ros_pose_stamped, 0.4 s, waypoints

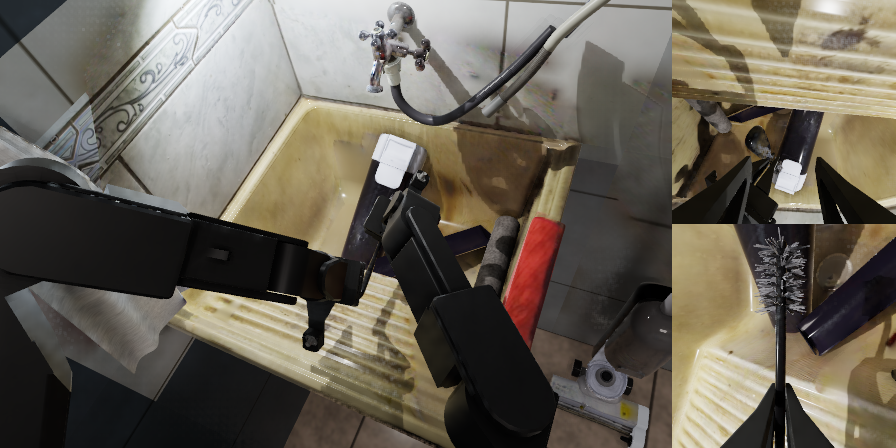R 624 68 241, 18 50 -85, 1 -86 -51, 7. L 481 69 306, 41 5 -91, -14 99 -1, 49. Camera 211 -217 986, 44 41 -80, 43 -88 -21
right_pose: {position: {x: 0.6239, y: 0.0678, z: 0.2408}, orientation: {x: -0.961, y: 0.016, z: -0.088, w: 0.262}}
right_gripper: {position: 0.0069}
left_pose: {position: {x: 0.4811, y: 0.0685, z: 0.3060}, orientation: {x: -0.070, y: 0.975, z: 0.010, w: 0.210}}
left_gripper: {position: 0.0490}

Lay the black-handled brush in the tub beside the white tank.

right_pose: {position: {x: 0.6106, y: 0.0937, z: 0.2703}, orientation: {x: -0.962, y: 0.014, z: -0.089, w: 0.256}}
right_gripper: {position: 0.0000}
left_pose: {position: {x: 0.4808, y: 0.0683, z: 0.3060}, orientation: {x: -0.071, y: 0.975, z: 0.012, w: 0.209}}
left_gripper: {position: 0.0495}
